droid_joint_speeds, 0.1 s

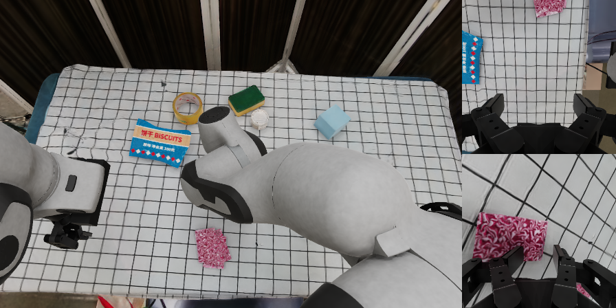R joints 15 29 13 -121 -8 123 50, 404 -37 24, -38 -22 -90, -79 -44 44, 40. L joints 0 -41 0 -154 0 112 46, 325 251 305, -1 0 -100, -100 1 1, 85. Camera 241 -11 846, 36 1 -93, 5 -100 1

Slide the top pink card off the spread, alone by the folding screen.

[-0.08, -0.06, -0.02, -0.10, -0.10, 0.07, -0.19, 0.53, 0.00, 0.00, 0.00, 0.00, 0.00, 0.00, 0.00, 0.00]
